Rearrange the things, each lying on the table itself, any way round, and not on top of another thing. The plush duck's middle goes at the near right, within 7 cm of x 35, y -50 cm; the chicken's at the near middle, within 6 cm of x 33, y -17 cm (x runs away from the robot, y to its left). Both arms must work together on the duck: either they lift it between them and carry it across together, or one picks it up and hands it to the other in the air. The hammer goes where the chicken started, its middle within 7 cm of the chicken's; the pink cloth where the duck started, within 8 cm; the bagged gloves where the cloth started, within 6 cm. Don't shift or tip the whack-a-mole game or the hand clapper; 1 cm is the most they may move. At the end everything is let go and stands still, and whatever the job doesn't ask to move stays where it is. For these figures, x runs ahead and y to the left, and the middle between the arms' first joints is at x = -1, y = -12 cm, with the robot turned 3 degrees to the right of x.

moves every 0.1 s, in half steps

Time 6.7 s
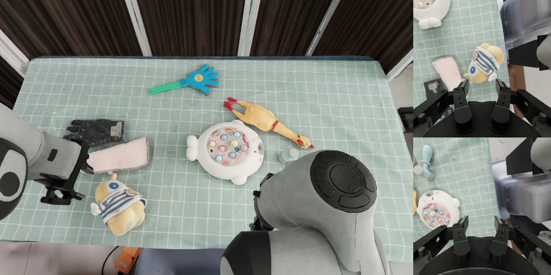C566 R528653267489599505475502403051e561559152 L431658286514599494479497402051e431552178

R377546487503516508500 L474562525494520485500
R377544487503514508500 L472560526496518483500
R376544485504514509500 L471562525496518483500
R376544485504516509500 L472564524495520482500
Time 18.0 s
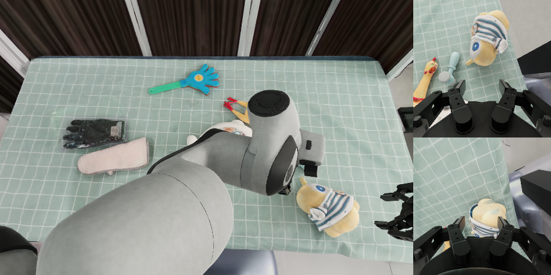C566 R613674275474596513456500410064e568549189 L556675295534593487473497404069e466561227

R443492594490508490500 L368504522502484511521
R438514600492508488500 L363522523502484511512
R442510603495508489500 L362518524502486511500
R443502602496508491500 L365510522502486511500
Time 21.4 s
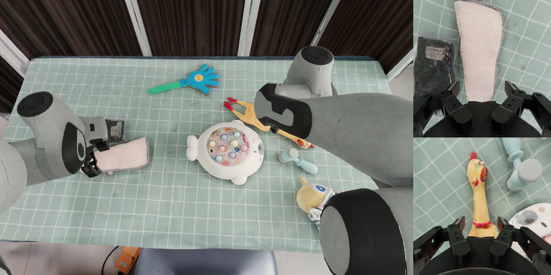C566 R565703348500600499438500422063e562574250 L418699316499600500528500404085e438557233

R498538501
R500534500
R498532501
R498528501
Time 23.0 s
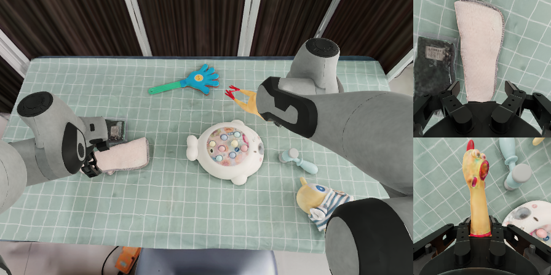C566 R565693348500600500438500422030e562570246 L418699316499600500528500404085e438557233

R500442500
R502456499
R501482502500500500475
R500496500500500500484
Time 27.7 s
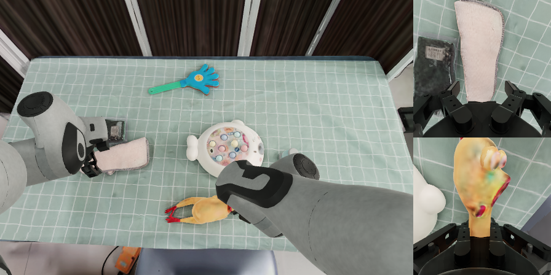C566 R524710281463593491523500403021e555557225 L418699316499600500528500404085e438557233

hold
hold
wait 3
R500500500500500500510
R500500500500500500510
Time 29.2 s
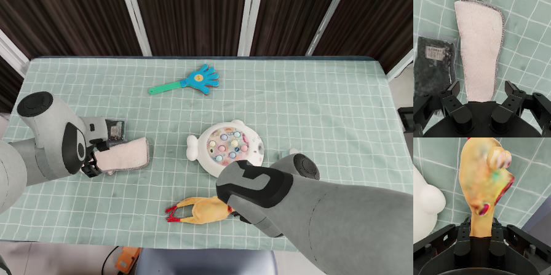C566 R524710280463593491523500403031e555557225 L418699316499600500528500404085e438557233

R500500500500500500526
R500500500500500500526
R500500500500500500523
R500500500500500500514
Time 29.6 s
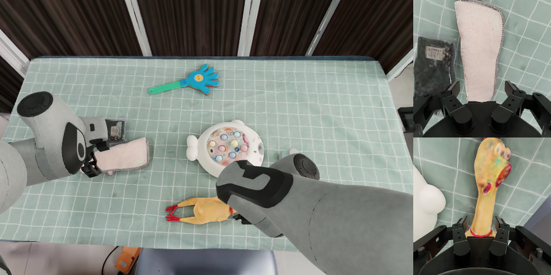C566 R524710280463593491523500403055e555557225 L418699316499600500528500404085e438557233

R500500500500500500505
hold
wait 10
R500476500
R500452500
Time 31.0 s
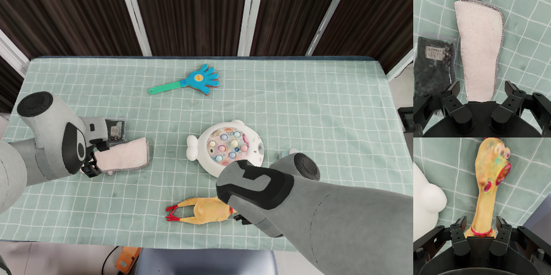C566 R524710281463593492523500403057e555556224 L418699316499600500528500404085e438557233

R502414499
R503396498
R529406521497512492511
R555424545495524486511
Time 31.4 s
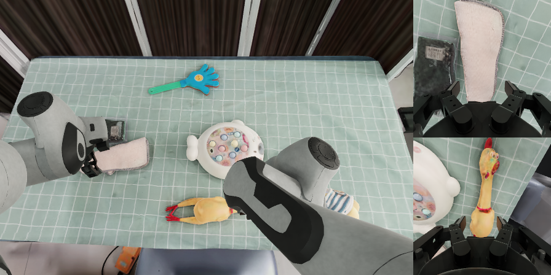C566 R527688284465594494516500401064e557550203 L418699316499600500528500404085e438557233

R582466567496532481508
R589488577495536479500
R590502579495536479500
R587504581495536479500
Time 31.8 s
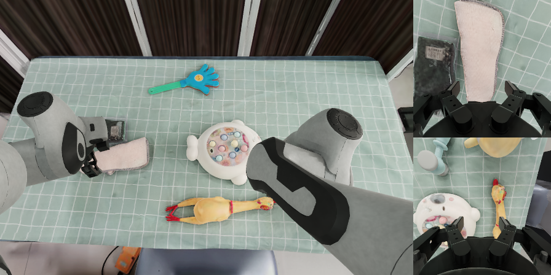C566 R546685299478598499489497401068e559551208 L418699316499600500528500404085e438557233

R588506583497538478500
R588512580496538476500
R580528574497534478500
R574536570496532481500
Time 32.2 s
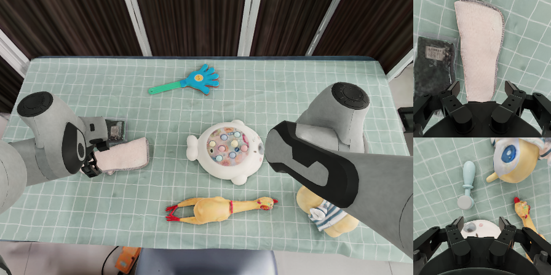C566 R562687313492600501465498406068e563554219 L418699316499600500528500404085e438557233

R554534551497524485500
R538526537498518489500
R514510517501510494500
R505502507
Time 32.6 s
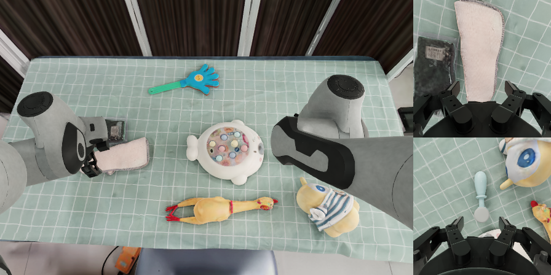C566 R570692321499600500452500412068e566558228 L418699316499600500528500404085e438557233

hold
hold
hold
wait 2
R496518501499496498500
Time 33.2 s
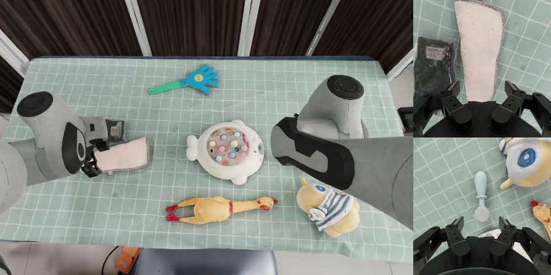C566 R570692321500600500453500412068e566558229 L418699316499600500528500404085e438557233

R493536500499490498500
R494550502500494500500
R499550503
R503540501
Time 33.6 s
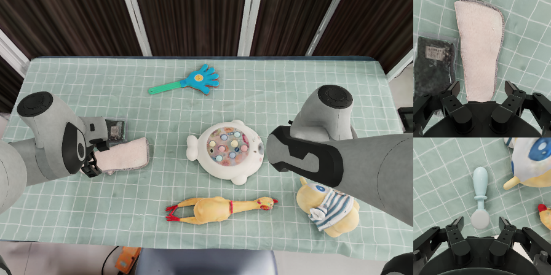C566 R569702320500600500455500410068e566561234 L418699316499600500528500404085e438557233

R499534503
R499530503
R501528504
R501516504500500500460
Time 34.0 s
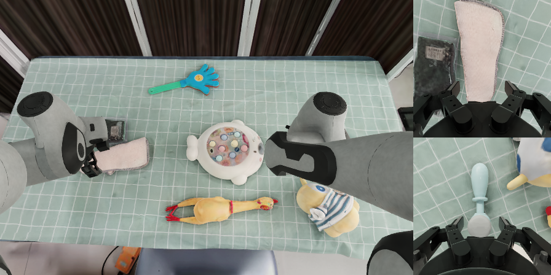C566 R569707320500600500456500410066e567564238 L418699316499600500528500404085e438557233

R499506503500500500460
R501500502500500500460
R500500500500500500460
R500500500500500500460
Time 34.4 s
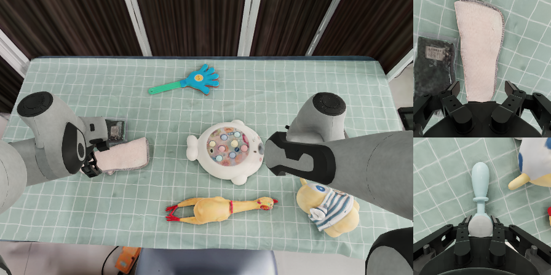C566 R569708321500600500456500410036e567564238 L418699316499600500528500404085e438557233

R500500500500500500464
R500476500500500500465
R500450500500500500469
R499436498498500501472
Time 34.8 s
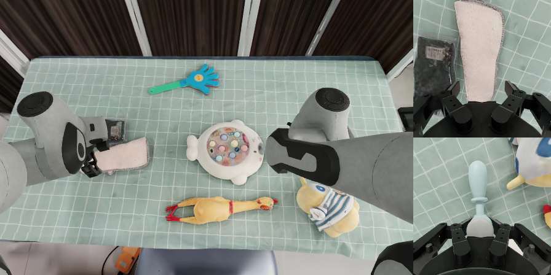C566 R569701321500600500455501410028e566562235 L418699316499600500528500404085e438557233

R498444497498500501473
R499476498498500501473
R500496500
hold
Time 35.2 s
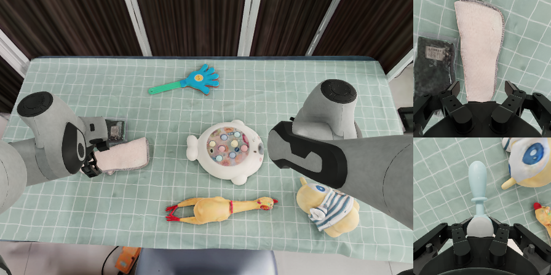C566 R569696321500600500455500411027e566559231 L418699316499600500528500404085e438557233

hold
hold
hold
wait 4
R493496522500506500490
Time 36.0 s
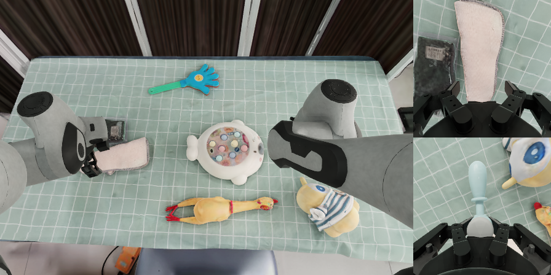C566 R569696321500600500455500411027e566560232 L418699316499600500528500404085e438557233

R484492545500512500490
R472490580500518500490
R467492597500524500490
R468498609499528498490
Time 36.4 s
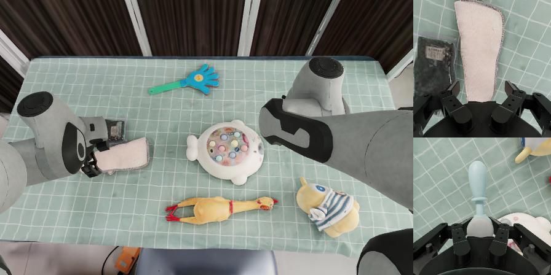C566 R563695338499600501442500419027e564566240 L418699316499600500528500404085e438557233

R467500612497530499490
R466504610497528499490
R468506606499528498490
R481530571499518498490
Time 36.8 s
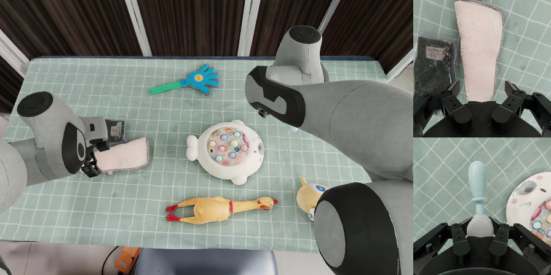C566 R556696359499600500427500432027e561578253 L418699316499600500528500404085e438557233

R489552541499508498490
R499560513
R501550509
R499534503
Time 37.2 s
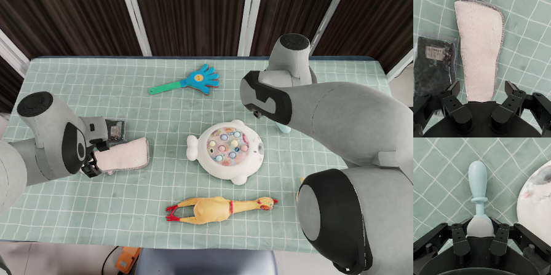C566 R555708362499600499425499434027e560586260 L418699316499600500528500404085e438557233

R501528502
R501514502
hold
R500502500502500499540
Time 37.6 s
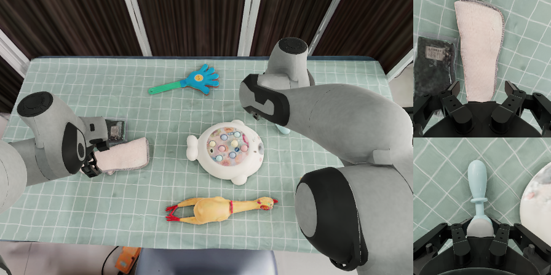C566 R555710363499600500425499434027e560587260 L418699316499600500528500404085e438557233

R500502500502500499540
R500502500502500499540
R502500499499502498532
R503498501500502500523
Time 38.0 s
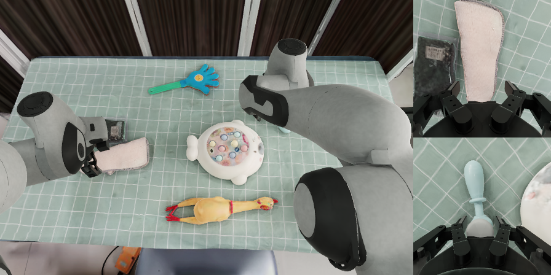C566 R556710363500600500425500434059e560587260 L418699316499600500528500404085e438557233

R500498500500500500514
R500500500500500500505
hold
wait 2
R500474500 L496522498
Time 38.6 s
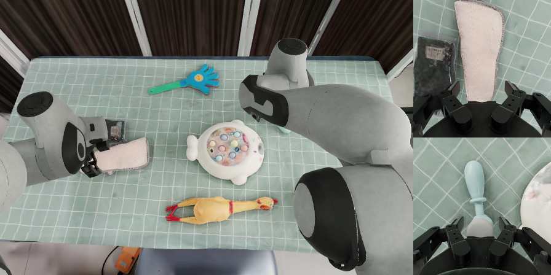C566 R556710363500600500425500434068e560586260 L418699316499600500528500404085e438558234

R500446500 L493542497
R501404497 L494554499
R500384493 L499548503
R508382476 L503534505
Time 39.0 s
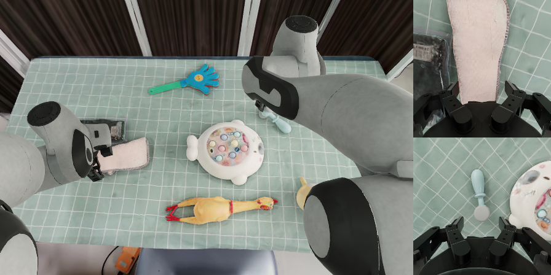C566 R556693363500600501425500434068e560580255 L417708315499600500528500404085e439561240

R515386458 L499532503
R526402432 L498520501502500499465
R531408418 L499508503502500499465
R534418414 L501498502499500498469
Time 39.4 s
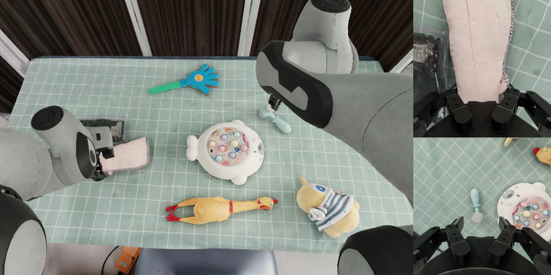C566 R560671351500600500425500434068e561565240 L417712316500600500528501404071e439563244

R531422421 L500498500499500498479
R520440440 L500502500500500500488
R514458457
R506486481 L502478499
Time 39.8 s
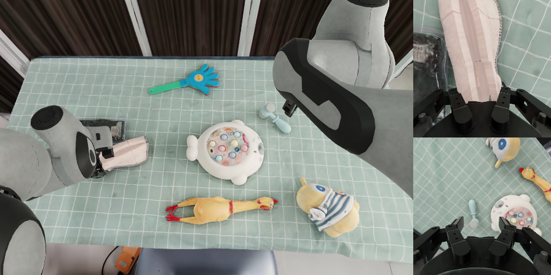C566 R565657338500600500425500434068e562556225 L417712316500600500528500404050e438563242

R503498493 L500450500
L499434498
L499442496
L499474496
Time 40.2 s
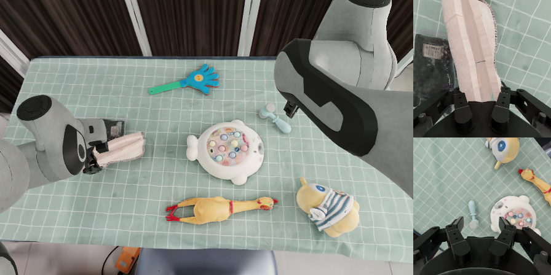C566 R566657338500600500425500434068e562556224 L417701316500600501529501404050e437558235

L501494497
hold
hold
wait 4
L505496475500502500500
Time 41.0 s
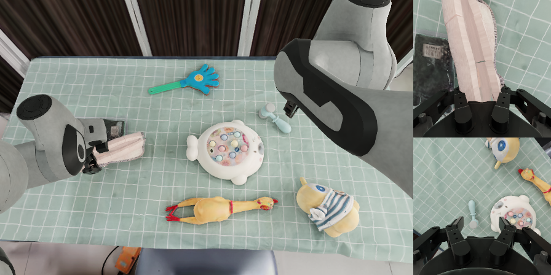C566 R566657338500600500425500434068e562556224 L417701315500600500528500404050e437557233

L511490452500506500500
L519486414500510500500
L523484395500512500500
L524494382500512500500
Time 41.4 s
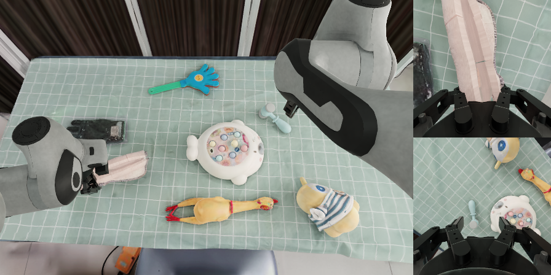C566 R566657338500600500425500434068e562556224 L421698297500600499521499402050e434553221

L524500382502512499500
L518520406502510499500
L512534429503508501500
L504548471
